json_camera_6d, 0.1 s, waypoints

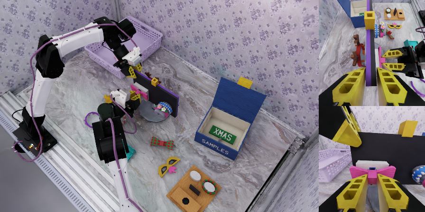R -100 -48 1183, 64 -65 40, 76 50 -40, 17. L -99 -134 1161, 53 78 32, -65 62 -43, 19. Camera 1057, -1 -57 -82
{"right": {"position": [-0.100, -0.048, 1.183], "rotation": [-0.064, -0.565, -0.823, 0.764, 0.503, -0.405], "gripper": 0.017}, "left": {"position": [-0.099, -0.134, 1.161], "rotation": [0.541, -0.021, -0.841, -0.651, 0.623, -0.435], "gripper": 0.019}}

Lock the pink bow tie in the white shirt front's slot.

{"right": {"position": [-0.090, -0.043, 1.200], "rotation": [-0.004, -0.540, -0.842, 0.759, 0.547, -0.354], "gripper": 0.000}, "left": {"position": [-0.105, -0.124, 1.154], "rotation": [0.556, -0.055, -0.830, -0.659, 0.579, -0.480], "gripper": 0.018}}
